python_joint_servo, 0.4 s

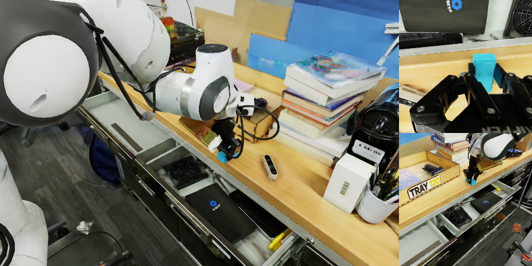R joints -20 5 31 -130 -11 144 25, 565 103 22, 18 -2 -98, 11 99 0, 32. Camera 85 -325 573, 53 60 -60, 75 -66 0
arm.servo_j([-0.342, 0.083, 0.537, -2.262, -0.186, 2.518, 0.429])
arm.gripper.move(0.032)

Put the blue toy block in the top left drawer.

arm.servo_j([-0.342, 0.098, 0.537, -2.251, -0.187, 2.513, 0.420])
arm.gripper.move(0.001)
